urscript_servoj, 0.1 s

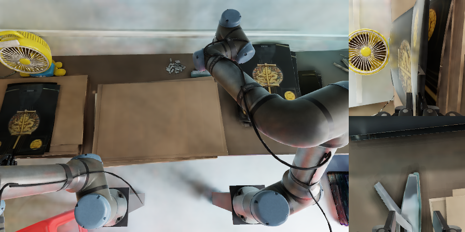R joints -69 -119 -88 -62 91 116, 663 -192 100, 0 0 -100, -100 8 0, 50. L joints 20 -112 -131 -70 23 225, 242 757 69, 95 4 -31, -31 -1 -95, 10. Camera 66 16 1002, 34 0 -94, -2 -100 -1
servoj([-1.2003, -2.0725, -1.5297, -1.0839, 1.5859, 2.0178]) # right
rq_move(109) # right
servoj([0.3432, -1.9494, -2.2814, -1.2160, 0.4060, 3.9232]) # left
rq_move(226) # left

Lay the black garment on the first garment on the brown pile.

servoj([-1.2046, -2.0761, -1.5405, -1.0693, 1.5861, 2.0135]) # right
rq_move(161) # left
